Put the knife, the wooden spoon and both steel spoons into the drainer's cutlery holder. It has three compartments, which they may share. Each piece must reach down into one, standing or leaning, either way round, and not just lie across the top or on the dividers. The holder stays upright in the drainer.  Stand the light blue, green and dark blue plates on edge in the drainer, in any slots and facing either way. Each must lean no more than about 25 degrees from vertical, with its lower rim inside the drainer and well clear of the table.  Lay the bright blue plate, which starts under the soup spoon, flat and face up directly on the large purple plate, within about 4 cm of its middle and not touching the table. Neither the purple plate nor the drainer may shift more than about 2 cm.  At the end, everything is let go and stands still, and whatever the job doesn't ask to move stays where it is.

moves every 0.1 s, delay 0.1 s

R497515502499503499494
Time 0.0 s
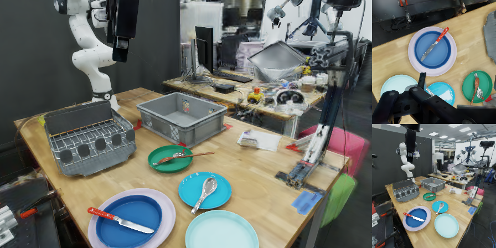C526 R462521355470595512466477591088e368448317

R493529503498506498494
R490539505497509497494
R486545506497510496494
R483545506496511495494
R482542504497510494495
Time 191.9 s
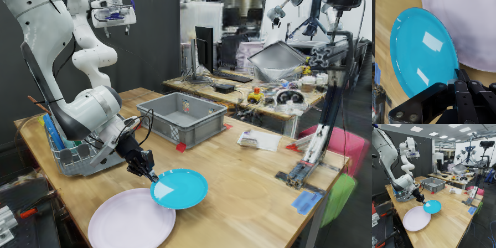C526 R465624393560574469435568534003e390473380

R457491473500513500497
R458493473500513500497
R460494475499513500497
R471493480499510500497
R476492483499509500497
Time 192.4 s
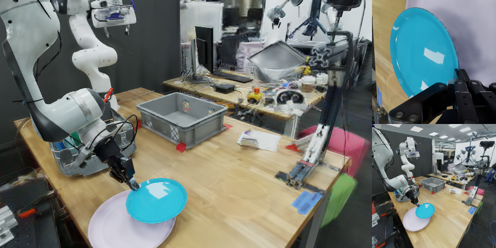C526 R451626386555574461440568542002e386470378

R479492485500508500497
R480492485499508500497
R481492486499507500497
R482491488499507500497
R484491489499506500497
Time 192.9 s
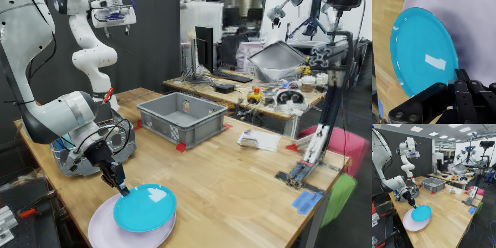C526 R444627383553574458443568546002e384470378

R486490490499506500497
R486490490499506500497
R486490490500505501497
R488490491500505501497
R491489491500504501497
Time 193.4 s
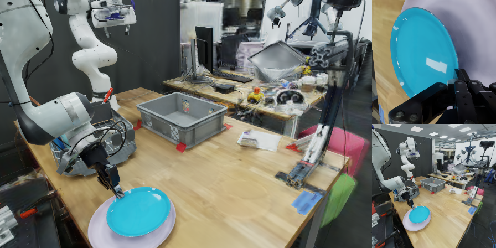C526 R441628381552573456444568548002e384470378

R493489493499504500497
R494489494499504500497
R494490495499503500497
R494490495499503500497
R495490496
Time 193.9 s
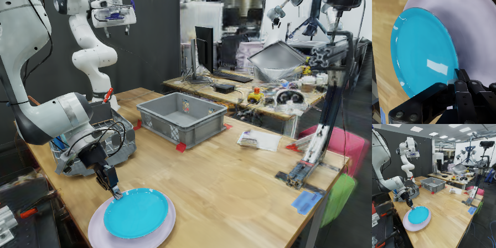C526 R440627380551573455445568549002e383469378

R496492497
R498495498
R500498499
hold
R502502500
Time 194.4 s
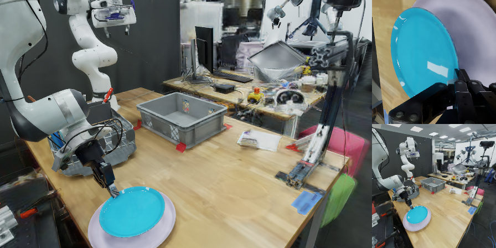C526 R438625379550573454446568550002e383467375

R502502500
R502502500
R502502500
R502502500
R502502500
R502502500
R502502500
R503511500
R503519500
R503520501
R503523503
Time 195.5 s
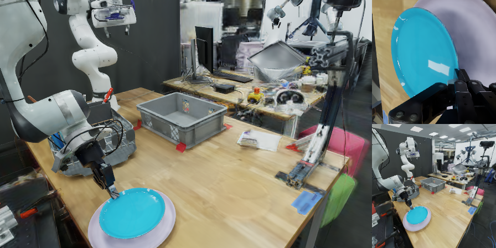C526 R438626378550573453445568548002e383468377

R503523505
R502522505
R501518505502501498497
R501517505502501498497
R500516506502500498497
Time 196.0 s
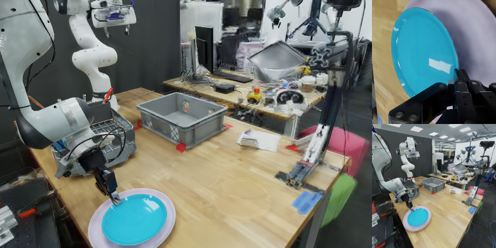C526 R439631378550572452445569547002e383473381

R499514506
R498514506503500499497
R498515506503500499497
R499514506503500499497
R499512505503500498497
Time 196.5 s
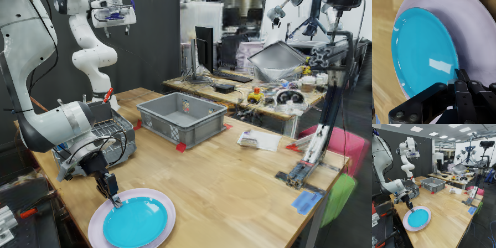C526 R439634378550572452445569547002e384475384

R499510505
R499508505
R499507506
R499506506
R499505505
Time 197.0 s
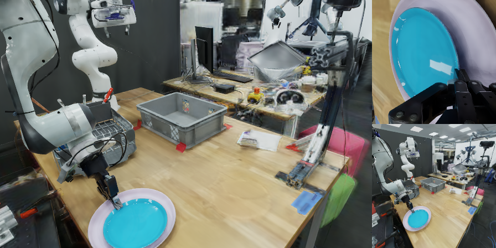C526 R439636378550572452446569548002e384477385

R500504503
R501502501
hold
hold
R500500501500500501514
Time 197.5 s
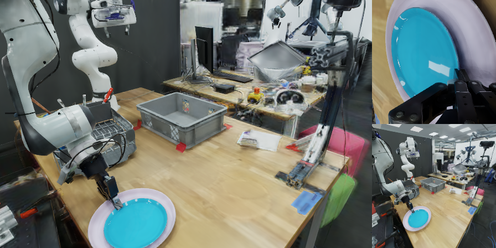C526 R439637379551572453447569549002e384478386

R500500501500500501510
R500500501500500501510
hold
hold
hold
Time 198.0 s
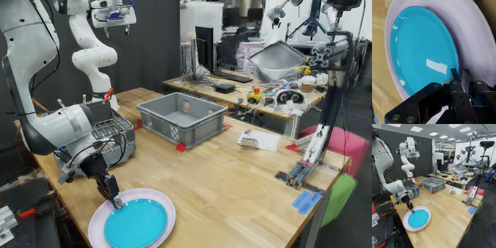C526 R439637379551573454447569549012e384478386

hold
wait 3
R496493502
R492486505
R490476507
R488466509
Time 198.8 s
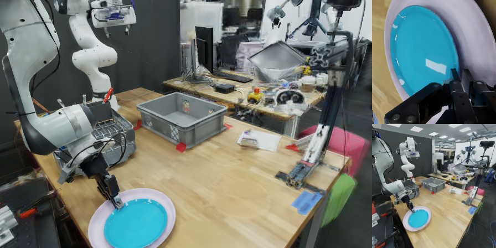C526 R439637380551573454446568548012e384477385

R487448508
R485434505501502501500
R484425501506502507516
R483421498510502512516
R484426494514502517537
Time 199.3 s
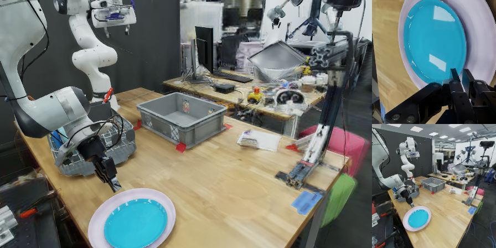C526 R437622386550574456444567549019e382466373

R486431489517503519525
R487440488518502521540
R485447490519502522527
R483452493520501522538
R483454496520501521529
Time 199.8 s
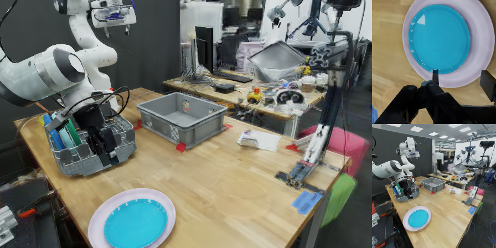C526 R437600385531590470433543560064e382450340

R483467498516501515518
R483480499511501510506
R482492498506501506500
R483499499502501504500
R486501499501500504500
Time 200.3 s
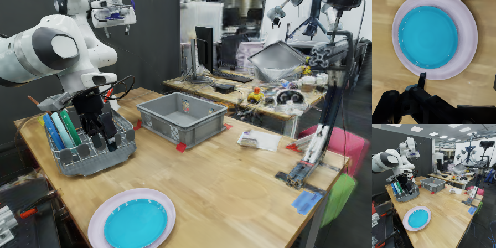C526 R436590385519597484428525565087e379449319

R488500501501501503500
R490499501
R492498502
R494498501
R497498500
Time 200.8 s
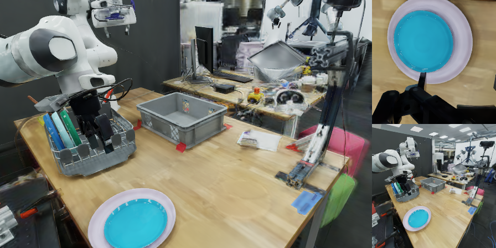C526 R434590385517597485428523566087e379449318

R499498499
R500499498
hold
hold
hold
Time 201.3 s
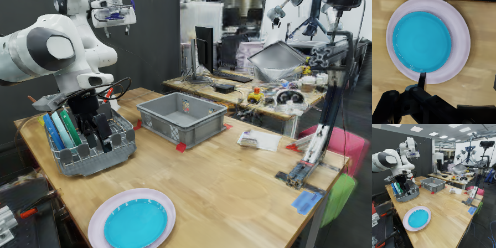C526 R433590385516598485428522566087e379449317

hold
hold
hold
hold
hold
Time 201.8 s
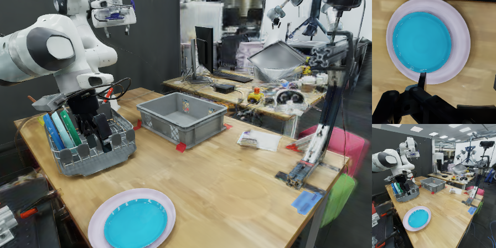C526 R433590385516598485428522566087e379449316

hold
hold
hold
hold
hold
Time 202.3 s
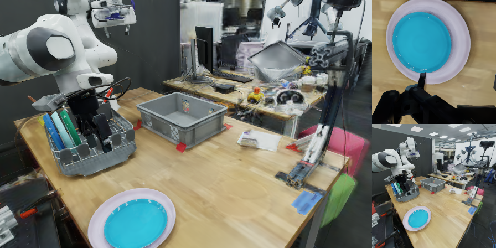C526 R433590385516598485428522566087e379449316

hold
hold
hold
hold
hold
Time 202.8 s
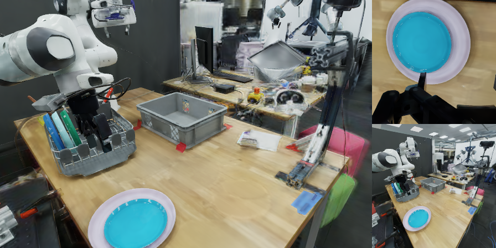C526 R433590385516598485428522566087e379449316

done
